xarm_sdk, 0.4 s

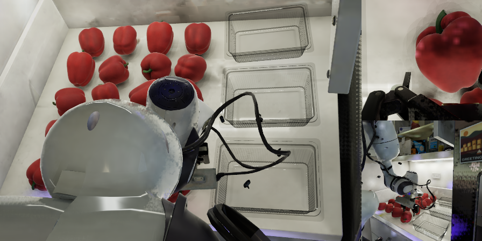R 406 -9 45, 16 21 -97, -6 98 20, 87. Camera -34 -200 848, 57 18 -80, 1 -98 -21
arm.set_servo_cartesian([406.4, -9.4, 44.6, 168.3, 9.4, -178.5])
arm.set_gripper_position(850)

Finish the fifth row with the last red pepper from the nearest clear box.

arm.set_servo_cartesian([397.2, -19.4, 147.5, 167.5, 9.3, -179.4])
